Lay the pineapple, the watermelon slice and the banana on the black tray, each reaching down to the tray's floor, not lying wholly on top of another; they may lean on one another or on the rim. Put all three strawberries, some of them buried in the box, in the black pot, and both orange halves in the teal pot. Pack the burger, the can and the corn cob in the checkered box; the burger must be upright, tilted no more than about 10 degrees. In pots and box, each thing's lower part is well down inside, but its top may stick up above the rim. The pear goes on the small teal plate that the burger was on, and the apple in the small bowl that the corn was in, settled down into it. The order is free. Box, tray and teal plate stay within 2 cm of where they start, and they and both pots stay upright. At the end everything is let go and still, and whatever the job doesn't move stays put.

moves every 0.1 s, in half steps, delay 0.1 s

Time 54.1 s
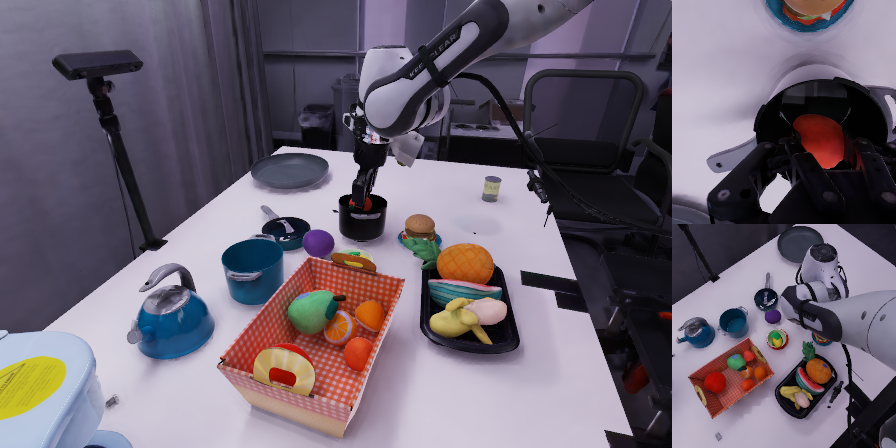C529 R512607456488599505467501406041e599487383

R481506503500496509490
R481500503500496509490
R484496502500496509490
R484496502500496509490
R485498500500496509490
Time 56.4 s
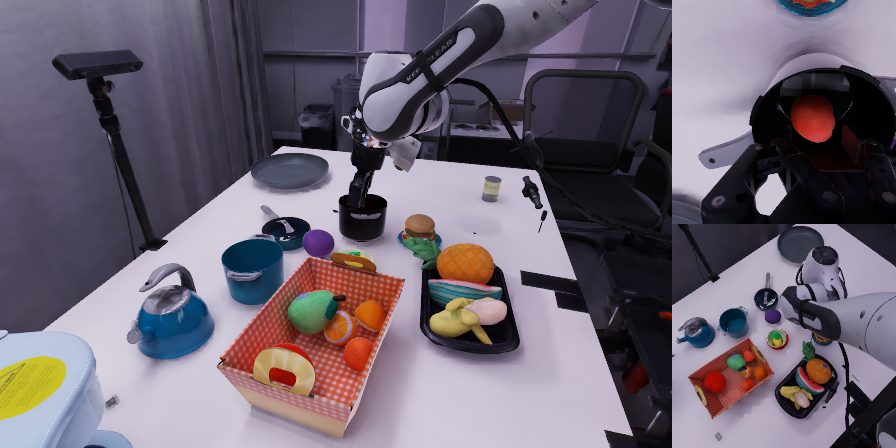C529 R509608456483598505469500405054e599489384

hold
hold
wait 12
R503478497
R506460496
R509428484499502497500
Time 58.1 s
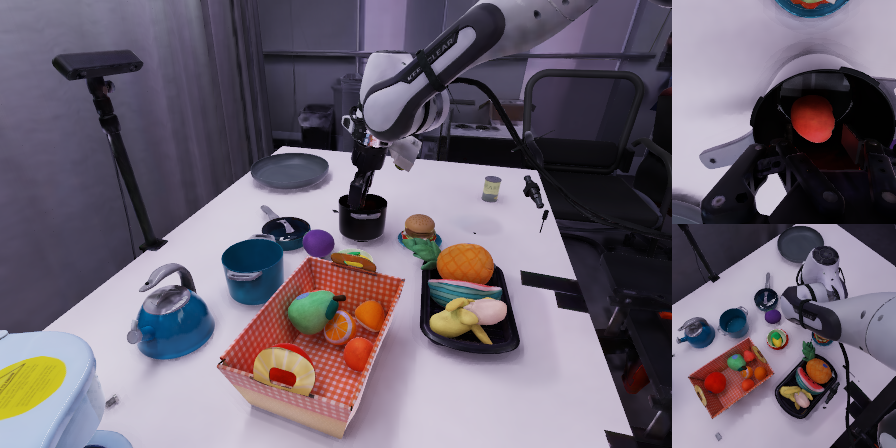C529 R509607456483598505469500405054e599488384

R512404473501504494500
R511404431499506488500
R509410395498508484500
R507428359500510480500
R508444342501512478500
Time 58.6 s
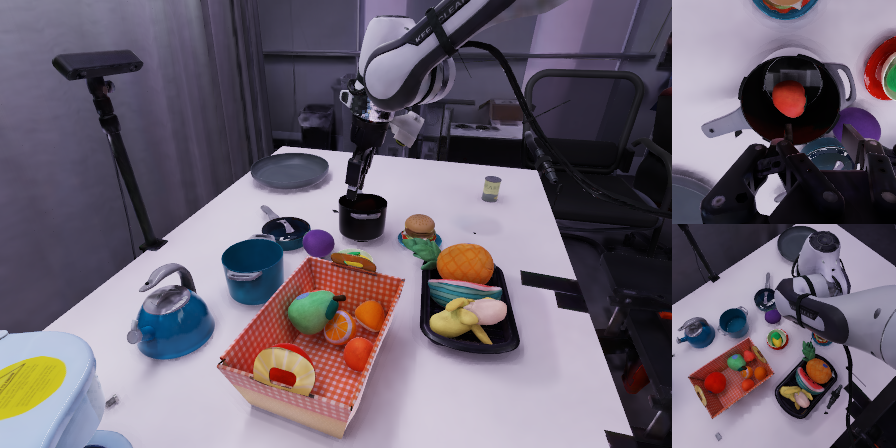C529 R507592448484599505468499405054e601477378

R511454332503512477500
R512458333504514476500
R515458336506514476500
R514456340508514477500
R512464344508514477505
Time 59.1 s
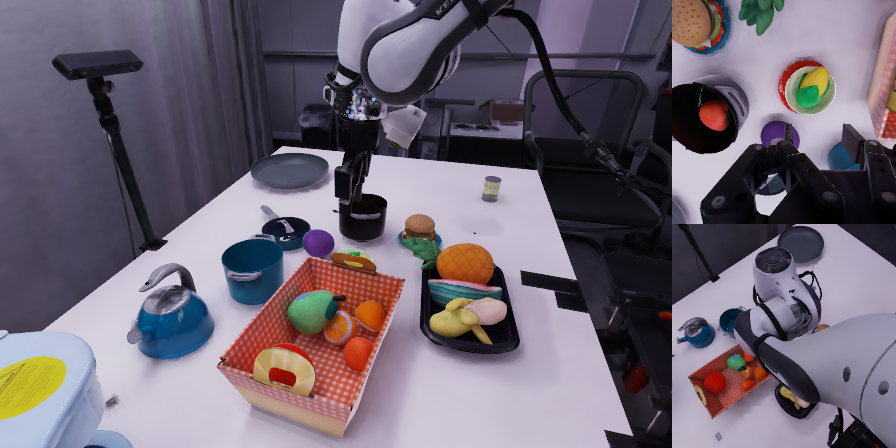C529 R504584413493600504464501407054e602465362

R509472346508516477505
R505492349510516478500
R502508352510516478500
R499530359511514481500
R496546365511514481500
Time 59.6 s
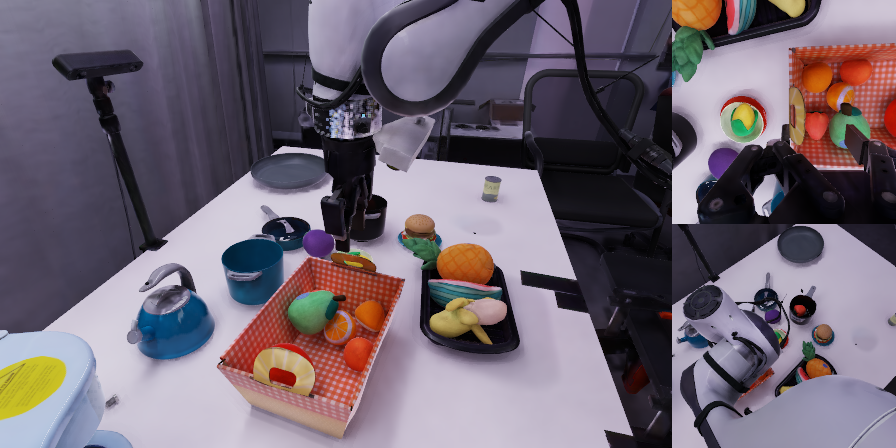C529 R503582379504600504459506409059e602460349

R494552390512512483500
R489554412511512485500
R488544449510510487500
R484532476509508489500
R481516503510508493500
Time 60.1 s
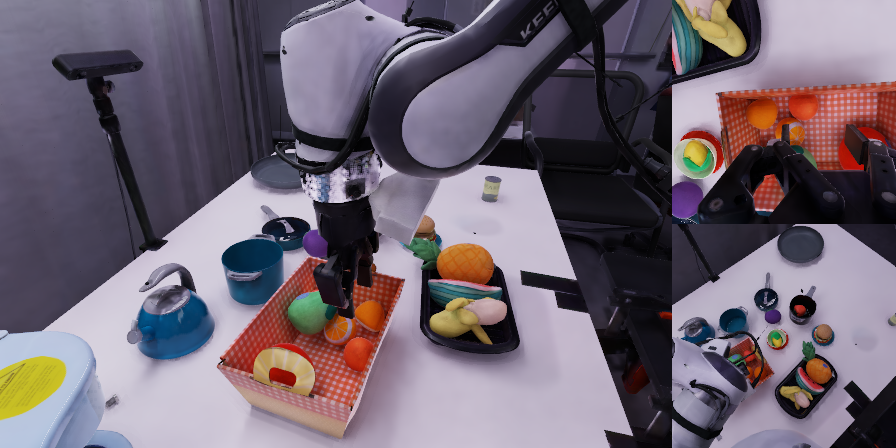C529 R504590356512599505456510411059e598462341

R478506514509506495500
R481502518509506495500
R481502518509506495500
R483502519509506495500
R483502519509504495500
